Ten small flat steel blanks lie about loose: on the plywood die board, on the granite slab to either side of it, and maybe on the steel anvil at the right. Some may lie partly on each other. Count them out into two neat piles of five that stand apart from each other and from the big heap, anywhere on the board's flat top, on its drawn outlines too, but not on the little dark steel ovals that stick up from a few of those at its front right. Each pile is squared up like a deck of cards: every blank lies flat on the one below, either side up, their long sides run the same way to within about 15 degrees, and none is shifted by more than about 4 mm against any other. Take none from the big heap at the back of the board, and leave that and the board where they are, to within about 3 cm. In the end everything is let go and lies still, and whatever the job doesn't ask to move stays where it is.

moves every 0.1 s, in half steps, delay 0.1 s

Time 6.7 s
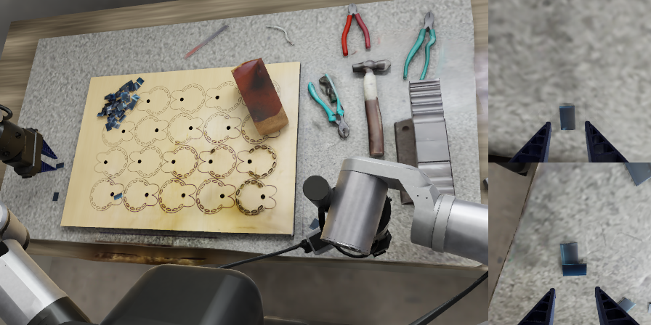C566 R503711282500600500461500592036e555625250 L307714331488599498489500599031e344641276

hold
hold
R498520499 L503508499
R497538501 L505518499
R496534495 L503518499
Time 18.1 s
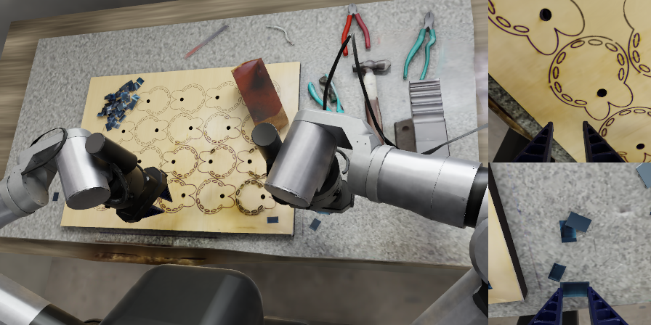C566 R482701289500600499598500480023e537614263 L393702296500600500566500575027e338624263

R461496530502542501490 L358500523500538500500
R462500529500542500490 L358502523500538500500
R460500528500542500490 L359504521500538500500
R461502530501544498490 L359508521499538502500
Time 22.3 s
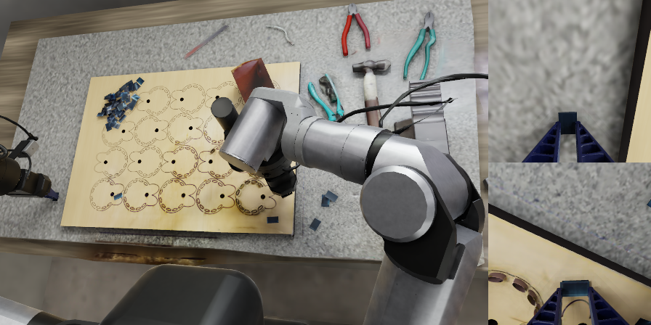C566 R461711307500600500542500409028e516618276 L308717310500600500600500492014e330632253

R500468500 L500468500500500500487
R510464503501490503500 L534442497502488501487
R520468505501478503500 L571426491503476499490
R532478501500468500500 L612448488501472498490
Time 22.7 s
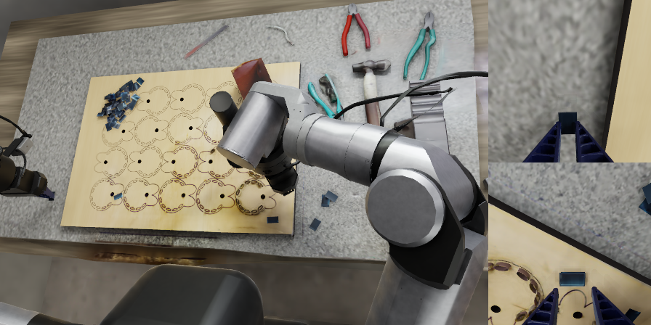C566 R462706307500600500548500412031e517616274 L313709308499600500600501499014e329630250

R537484501500462500500 L633474484500464500490
R544490501500458500500e536516494 L645486479500464500490
R544490501500458500500e536516494 L642486477500462500490
R540490498499458502500 L640486476500462500490
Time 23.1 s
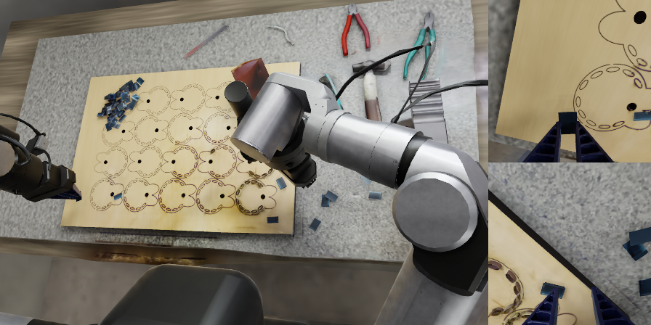C566 R472703307500600500575500434031e524618273 L344703304500600500594500534014e329626246

R541490501499458502500 L642488477502464501490
R544494501500458500500 L642490477502464501490
R544496501500458500500 L642492480501464498490
R543496498500458500500 L641494479501462498490
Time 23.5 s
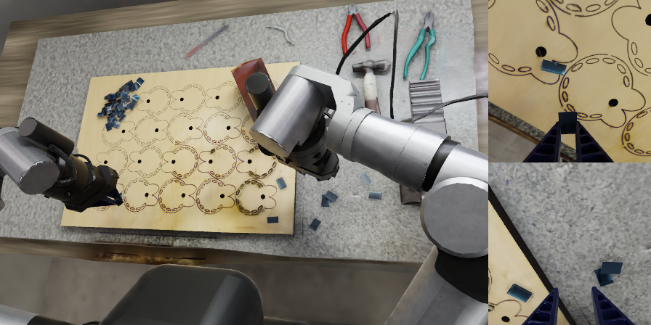C566 R480702307500600500591500459031e530619271 L370701300499600499581501559014e331625251

R544498501500458500500 L641496479502462501490
R544500501500458500500 L641498479502462501490
R544502501500458500500 L641500479501462498490
R542506499500460500500 L639502478501462498490
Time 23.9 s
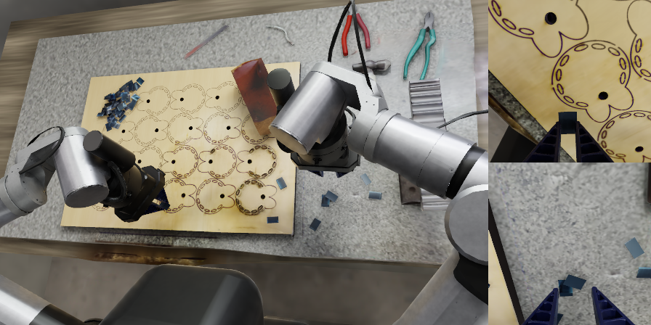C566 R489703307500600500600500491031e535621269 L400701295500600500558501582014e342623266

R540510498500462500500 L639502478502462501490
R540516498499462502500 L641504479502462501490
R540520498499462502500 L640506481501460498490
R538522499500464500500 L638508482500458500490
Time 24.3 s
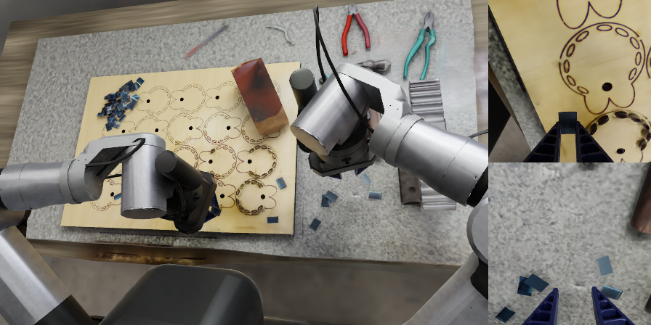C566 R497706307500600499598500522031e540623266 L429703290500600500529501596014e364620281

R535520500500464500500 L638508482502458501490
R528516500500474500500 L608506487503470499490
R521512501502484501500 L574504493501480498490
R510506499502492501500 L536500498500488500490
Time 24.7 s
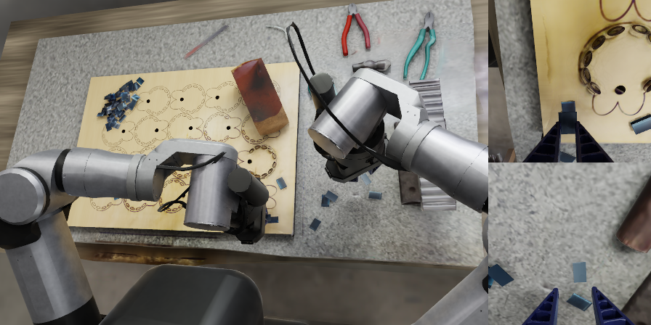C566 R504710307500600500590500543031e543625264 L454705286500600500503500600014e387619287

R505500499 L512498500e512490495
hold
hold
hold
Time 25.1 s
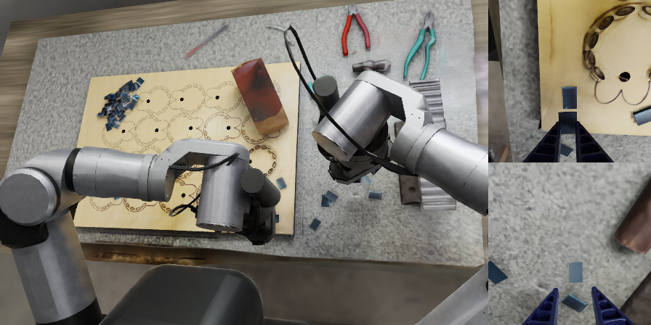C566 R505710307500600500589500545031e544626264 L457705286499600500500500600014e391618287

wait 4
R499520502500498500495 L492520502
R501540503498496499495 L485540502
R499538497 L483538501
R501522498 L493524500
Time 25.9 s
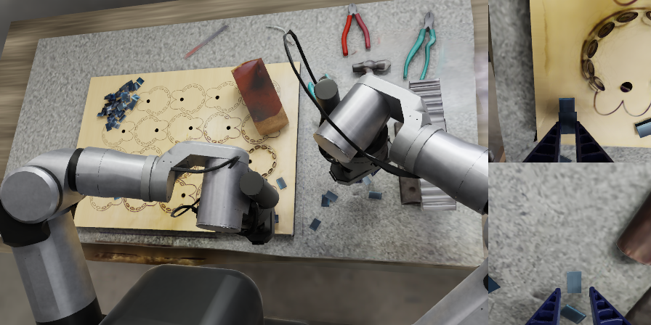C566 R505714307500600500588500547027e544627265 L456709287500600500500500600014e390619287

R500510500 L499510502
R498506499 L498504499
R498504499
hold
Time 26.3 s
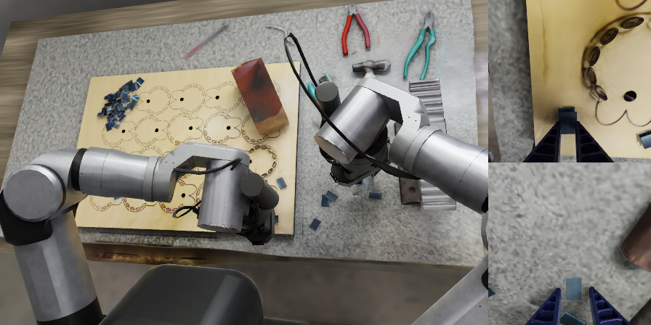C566 R505716307500600499588500547026e544628265 L455711287500600500500500600014e390620288

hold
hold
R498504499
hold
hold
hold
hold
R498502499
R498500499
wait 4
R500502500502500501474 L500500500500502500514
R500502500502502501474 L500500500500502500511
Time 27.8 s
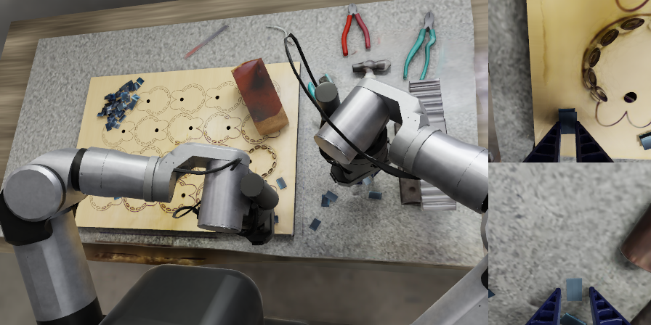C566 R505716307500600500588500547020e544628265 L455711287500600500500500600015e390620288

R501482498500502500487 L500484500500500500508
R503464499500500500489 L500468500
R488438505502500501489 L470462508501498498500
R473424503502502501489 L436468513501494498500
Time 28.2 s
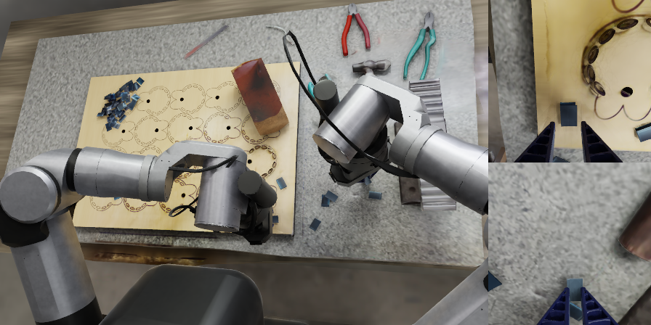C566 R505712306500600499589500546012e544626265 L454708287500600500500500600024e387619287

R456444504 L399476517500492500500
R445470502 L379482519499492502500
R443482499 L369488520499488502500
R442482500500502500490 L369490520500488500500
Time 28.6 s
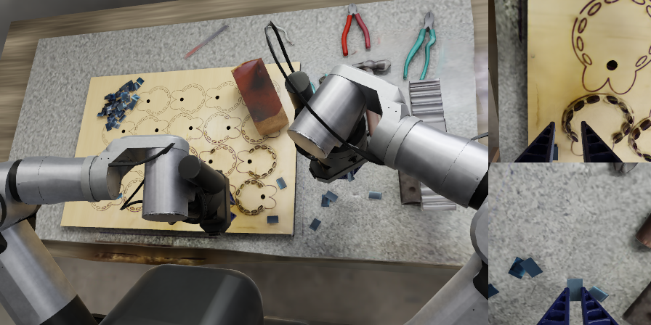C566 R495703306500600500589500546012e539622267 L432702292500600500493500600024e367617281

R442486500 L368494522499490502500
R442488500 L370498523499488502500
R442492500502502501490 L370502523500488500500
R440496499 L370506523498488499500
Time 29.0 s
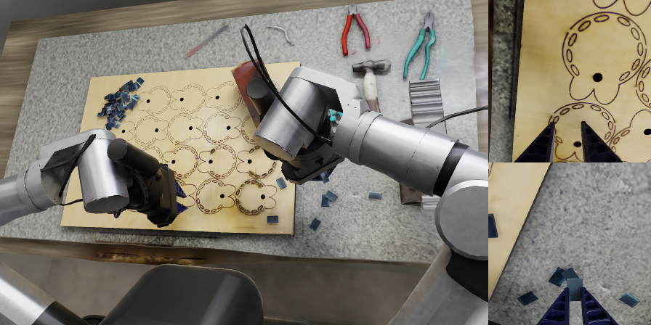C566 R483701306500600499589500545012e531621271 L405701297500600501485499599024e345620267

R439500501502502501490 L370510523497486501500
R439500501 L369512525499486502500
R439502501500502500490 L370514523500486500500
R439504501 L370516523500486500500
